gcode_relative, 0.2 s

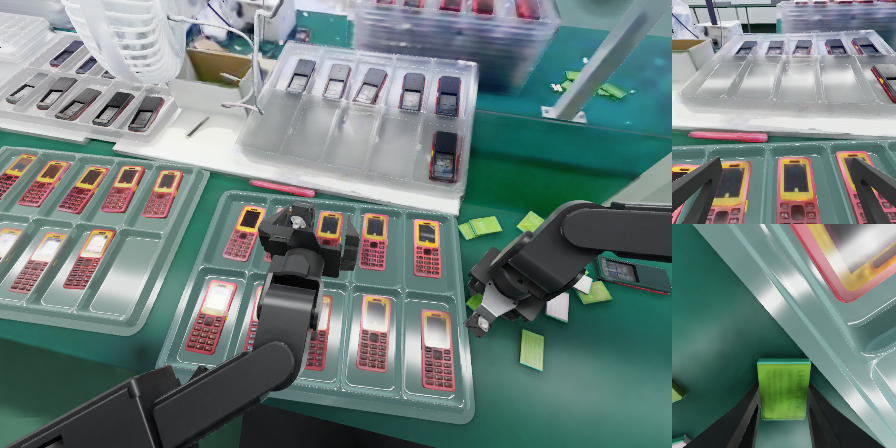R 366 -237 12, 0 0 -100, 72 69 0, 34. L 473 55 110, 95 -15 -26, -16 -99 -1, 99. Base. Camera 217 26 529, 50 0 -86, 0 -100 0

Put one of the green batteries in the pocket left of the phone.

T1 G91 G1 X-1.7 Y-1.6 Z1.9 A-0.2 B0.3 C-0.5 S0.0
T2 G91 G1 X0.0 Y0.0 Z0.0 A0.0 B0.0 C0.0 S98.9
